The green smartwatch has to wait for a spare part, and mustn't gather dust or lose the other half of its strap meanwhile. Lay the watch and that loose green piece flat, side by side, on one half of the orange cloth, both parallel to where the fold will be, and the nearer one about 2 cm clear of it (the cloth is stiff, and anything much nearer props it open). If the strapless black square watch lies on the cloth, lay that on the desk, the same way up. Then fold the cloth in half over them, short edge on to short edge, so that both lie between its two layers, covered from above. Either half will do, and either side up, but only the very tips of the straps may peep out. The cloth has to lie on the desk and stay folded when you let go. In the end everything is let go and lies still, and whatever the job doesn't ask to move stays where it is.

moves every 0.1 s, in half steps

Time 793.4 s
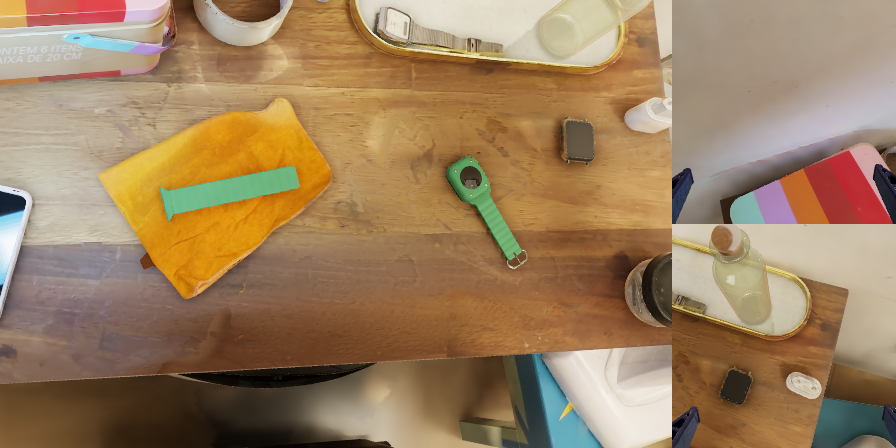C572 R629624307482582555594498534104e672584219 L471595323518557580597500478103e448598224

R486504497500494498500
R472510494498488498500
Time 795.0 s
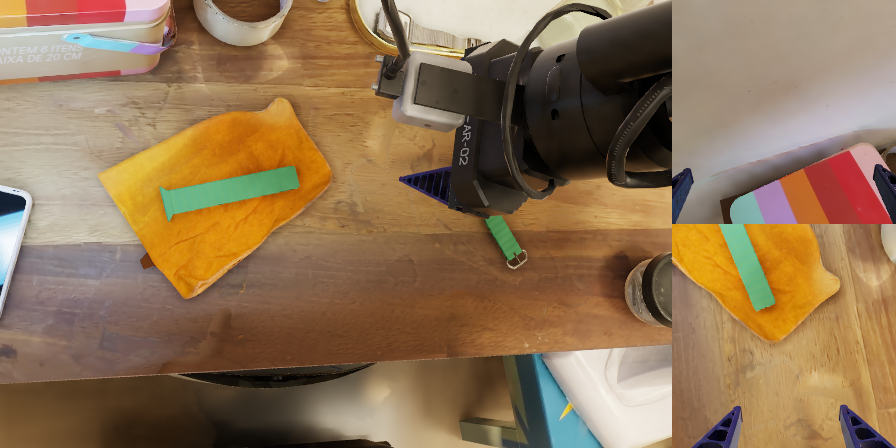C572 R557648293463593509512494599056e638596265 L471595323518557580597500478103e448598224

R397538480493456491488
R401536480493458491492
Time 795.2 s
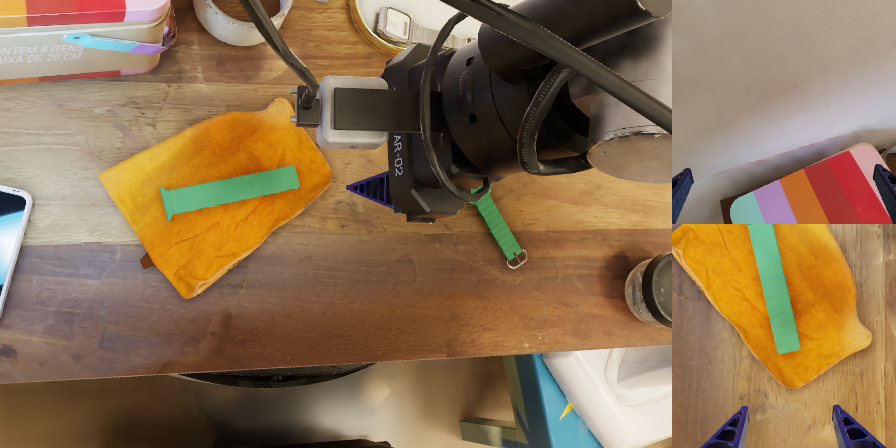C572 R543653290466594499491497600047e624596270 L471595323518557580597500478103e448598224

R421530486497468492492
R437524487496474494495
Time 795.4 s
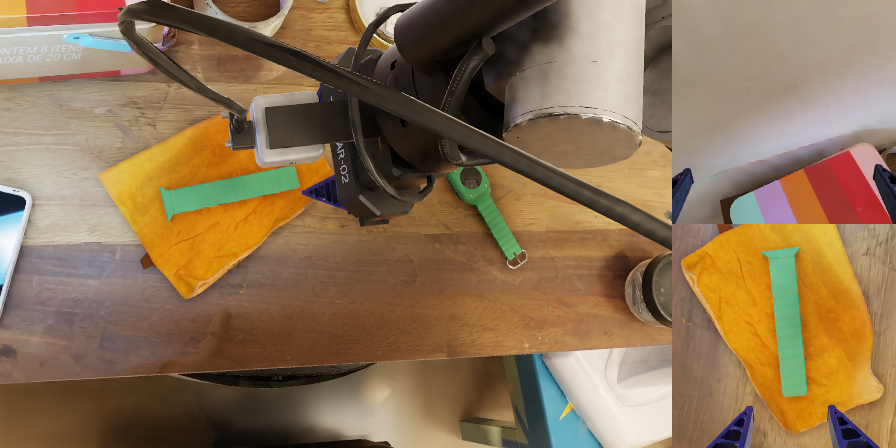C572 R535656288468595495479499598042e616595273 L471595323518557580597500478103e448598224

R462516493498482496500
R478510498498490498500
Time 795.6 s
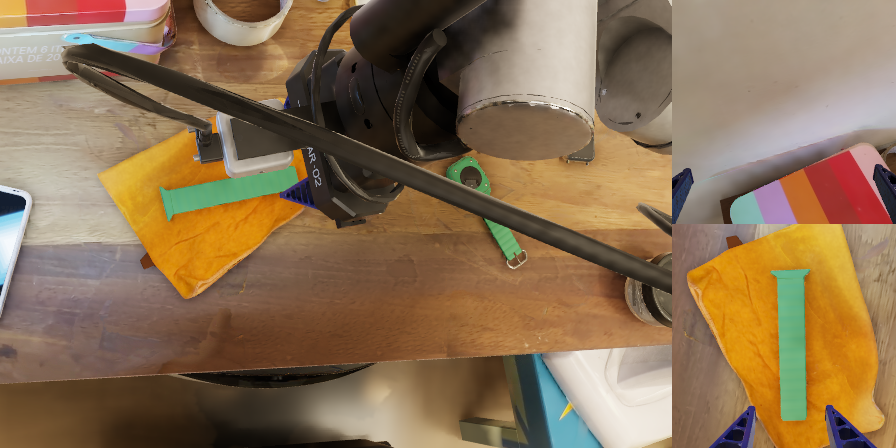C572 R532657288469595493475499597041e612595274 L471595323518557580597500478103e448598224

R492506499e491486509
R496502498e497488510
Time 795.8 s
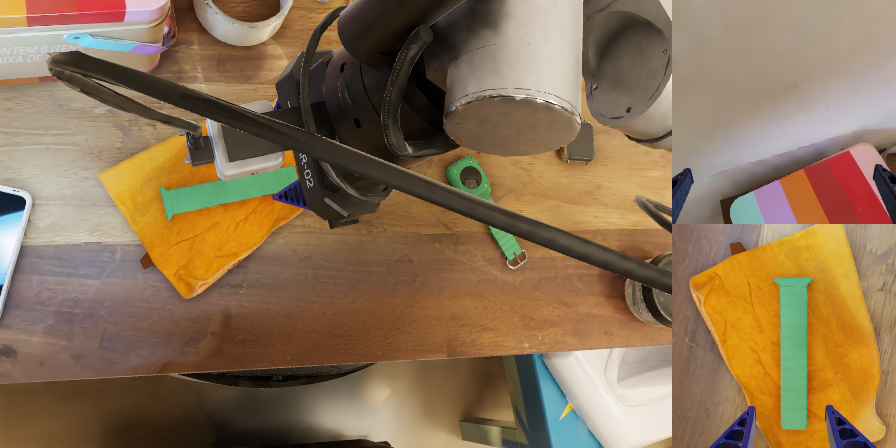C572 R530657287470595491473500596041e610594274 L471595323518557580597500478103e448598224

hold
hold
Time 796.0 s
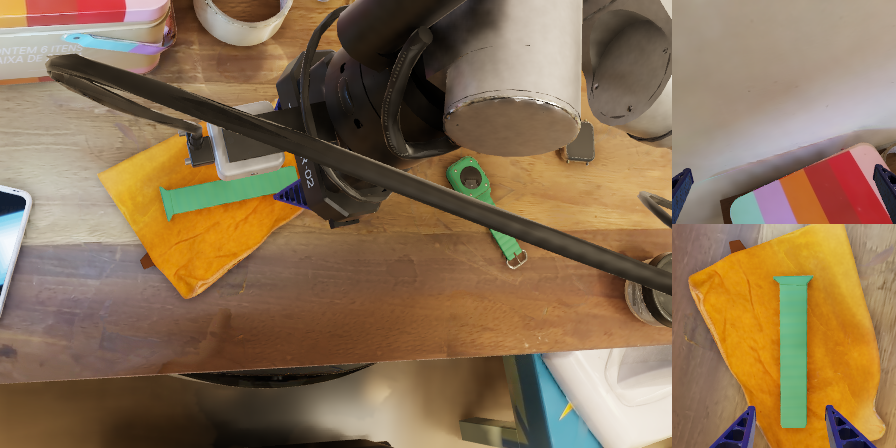C572 R531658287470595491473500596041e610593275 L471595323518557580597500478103e448598224

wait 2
R494514500
R486526499
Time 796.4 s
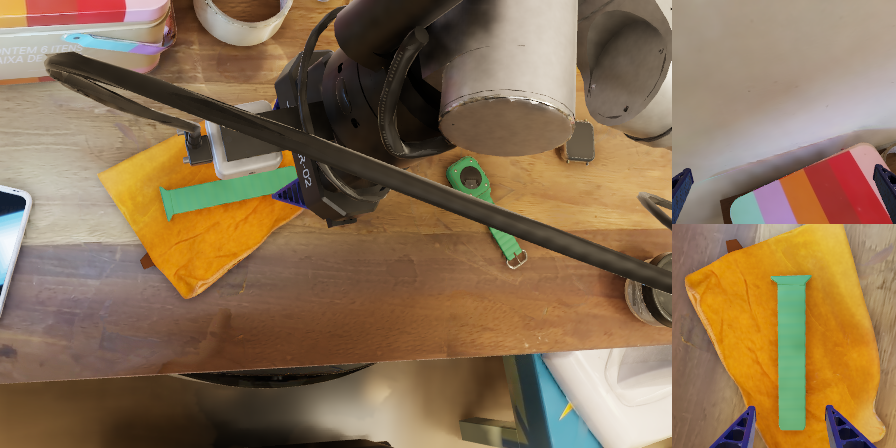C572 R530659288470595491473500596041e610593274 L471595323518557580597500478103e448598224

R476544496500502500500
R472556494
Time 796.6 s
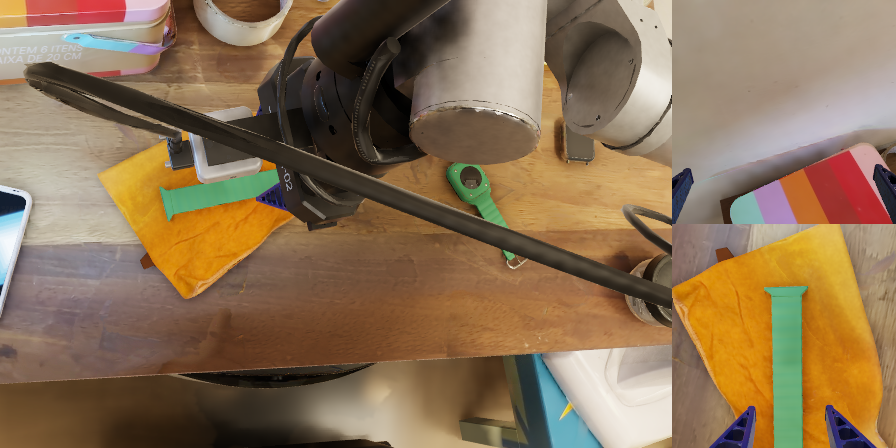C572 R527664288470595492474500596041e607595273 L471595323518557580597500478103e448598224

R483556493
R494550496
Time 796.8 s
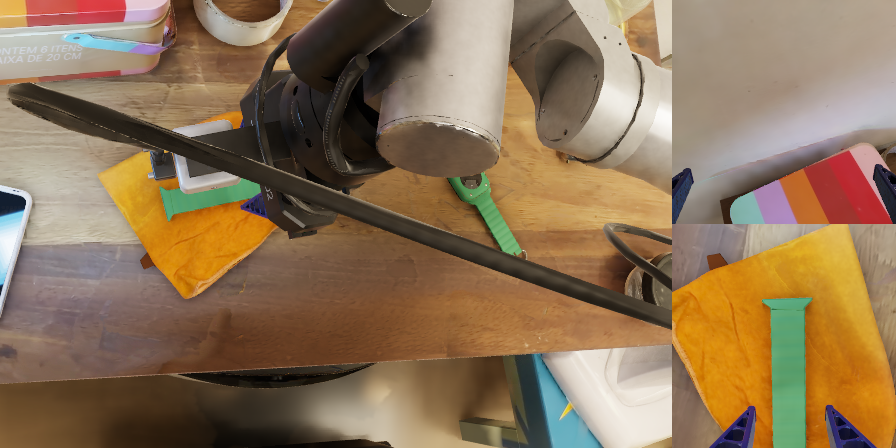C572 R526669287470595492474500597041e605596272 L471595323518557580597500478103e448598224

R500536498e494498502
R500526498e496492506
